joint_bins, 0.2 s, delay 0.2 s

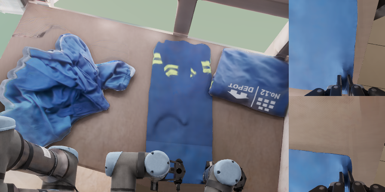R joints 79 -123 149 -116 -90 68, 239 -209 80, 0 1 -100, -98 -19 0, 9. L joints 13 -99 136 -127 -90 2, 209 -8 79, 0 0 -100, -98 -18 0, 12. Camera 82 0 1247, 35 9 -93, 26 -97 0

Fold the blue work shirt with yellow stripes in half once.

138 142 97 145 128 138 0 141 125 104 155 128 141 0
